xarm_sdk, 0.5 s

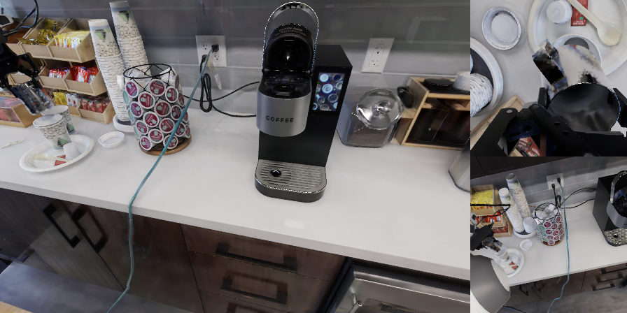R 563 232 224, 13 -14 -98, -65 74 -19, 67. Camera 56 -606 483, 76 23 -60, 27 -96 -3
arm.set_servo_cartesian([562.6, 232.1, 224.0, -168.8, 0.1, -138.7])
arm.set_gripper_position(645)

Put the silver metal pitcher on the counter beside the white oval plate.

arm.set_servo_cartesian([560.8, 233.7, 229.1, -169.8, -0.5, -138.4])
arm.set_gripper_position(545)
